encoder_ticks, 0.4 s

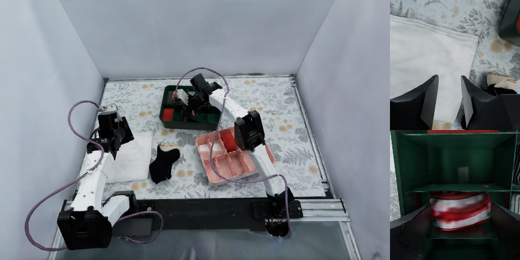R joints 33 148 138 -52 -30 -46, 457 61 62, 6 63 -78, 100 -7 2, 80. L joints 2 57 47 -34 -6 -16, 280 328 172, 71 13 -69, 30 -95 12, 33. Camera -174 8 967, 51 3 -86, 0 -100 -3
2423,3735,3613,1453,1704,1524,80,2074,2693,2581,1662,1984,1871,33

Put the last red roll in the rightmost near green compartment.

2439,3642,3577,1458,1763,1510,79,2074,2693,2581,1662,1984,1871,32
